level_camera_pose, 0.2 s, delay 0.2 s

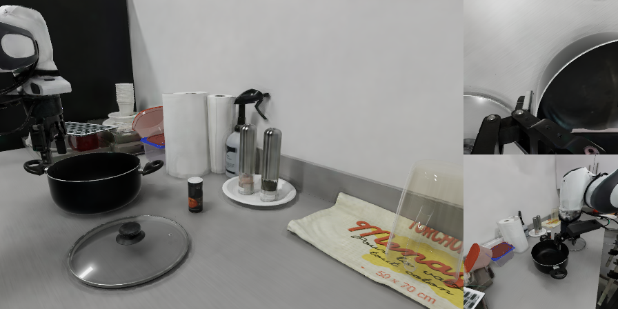R -434 249 693, 4 100 2, -18 -1 98, 88. Camera 399, 1 31 95, 100 -2 0
R391562423504600502482499598088

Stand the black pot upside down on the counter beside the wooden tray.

R379560431509600501490500599088
